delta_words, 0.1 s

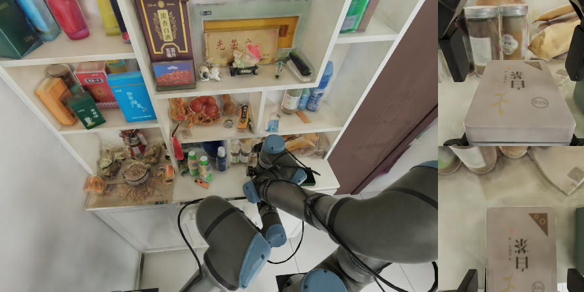R 180 891 542, 0 99 17, 100 0 3, 88. L 181 947 531, -4 34 94, 100 0 4, 77. Camera 972, -2 77 64, 100 2 0

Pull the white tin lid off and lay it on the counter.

R down 15 away 2 tipaway 0 close 1 L right 0 tipaway 0 close 24
